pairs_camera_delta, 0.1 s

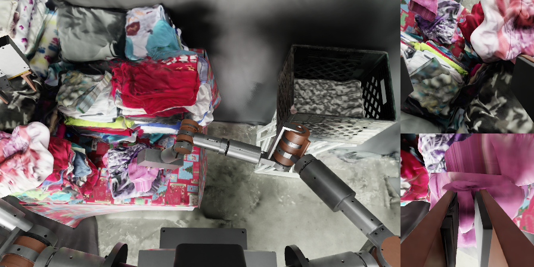R -192 119 1109, -50 26 83, 87 18 47, 10. L -513 -119 816, 13 55 82, -87 46 -17, 71. Camera 1268, 0 -36 -93

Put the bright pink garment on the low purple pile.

R: position x=+0 y=+0 z=+0 rotation rx=+0.0 ry=-0.1 rz=+0.0 grip=+26 | L: position x=+0 y=+0 z=+0 grip=+1
